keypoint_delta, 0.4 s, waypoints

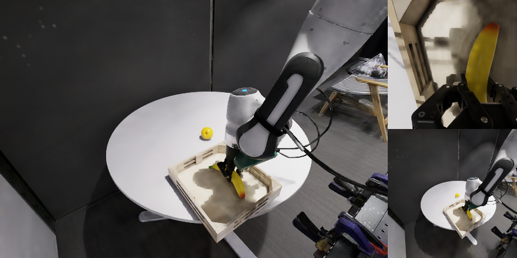R 129 565 482, -1 100 -3, -92 -2 -39, 32. Camera 588, -2 57 82, 100 4 0

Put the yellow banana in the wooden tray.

R493500507527499516476501496
